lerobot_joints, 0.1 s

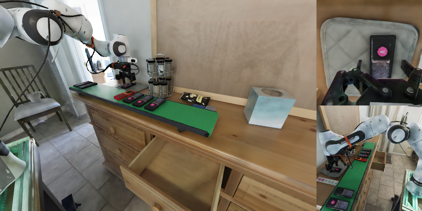R joints 13 49 10 -69 -9 117 10, 716 255 24, -1 1 -100, -24 97 1, 88. Camera 250 -611 335, 59 66 -47, 73 -68 -4
{"j1.pos": 12.6, "j2.pos": 48.8, "j3.pos": 10.3, "j4.pos": -68.5, "j5.pos": -8.6, "j6.pos": 116.8, "j7.pos": 10.2, "grip.pos": 100}

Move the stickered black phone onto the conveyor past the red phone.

{"j1.pos": 12.9, "j2.pos": 48.7, "j3.pos": 10.0, "j4.pos": -68.6, "j5.pos": -9.0, "j6.pos": 116.6, "j7.pos": 10.5, "grip.pos": 60}
